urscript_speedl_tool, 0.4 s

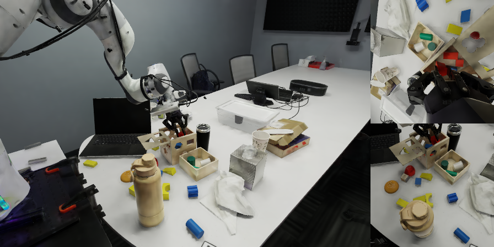R -25 496 888, 32 94 -12, -91 34 24, 32. Camera 630, 0 44 90, 100 1 0

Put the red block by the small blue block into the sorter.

speedl(in_tool([0.000, 0.022, 0.065, 0.01, 0.01, 0.00]), a=5)
rq_move(254)
